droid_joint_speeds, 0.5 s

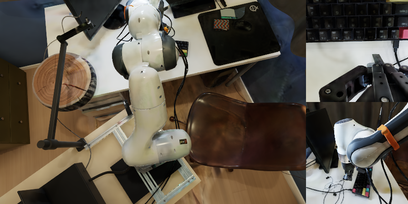R joints 64 49 -13 -83 11 131 4, 587 -414 59, 0 1 -100, 71 71 0, 0. Camera 2 -11 1046, 21 -12 -97, -59 -81 -3

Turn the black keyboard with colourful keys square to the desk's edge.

[0.00, 0.08, 0.02, -0.03, 0.00, 0.12, -0.04, 1.00]
